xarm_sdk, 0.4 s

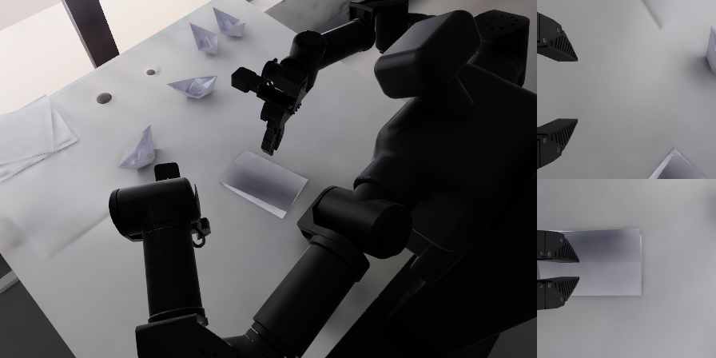R 358 45 141, 5 13 -99, 20 -97 -12, 20. L 344 384 140, 26 0 -97, -55 -82 -15, 76. Camera -79 540 1041, 35 -39 -85, -74 -67 0
right.set_servo_cartesian([358.1, 44.5, 140.8, -173.2, -4.1, 11.0])
right.set_gripper_position(154)
left.set_servo_cartesian([344.4, 383.7, 140.0, -171.4, -12.1, -35.9])
left.set_gripper_position(602)

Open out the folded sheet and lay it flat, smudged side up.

right.set_servo_cartesian([358.3, 64.8, 140.5, -173.6, -2.0, 11.0])
right.set_gripper_position(153)
left.set_servo_cartesian([345.0, 382.8, 141.1, -171.3, -12.2, -36.0])
left.set_gripper_position(601)
